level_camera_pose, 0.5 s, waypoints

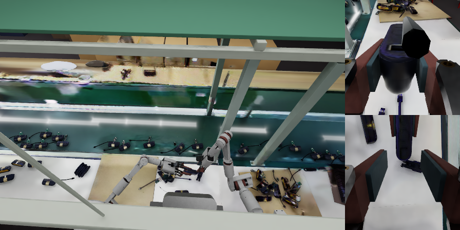R 165 1066 478, -23 97 4, 14 -1 99, 37. L 112 1151 488, 93 34 -14, -15 0 -99, 28. Camera 1289, 0 76 65, 100 0 0
R541766370477597504514499599037 L528788372593534486485500401028

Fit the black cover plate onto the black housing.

R546760370477597505515498599038 L530790370593534484484498401000
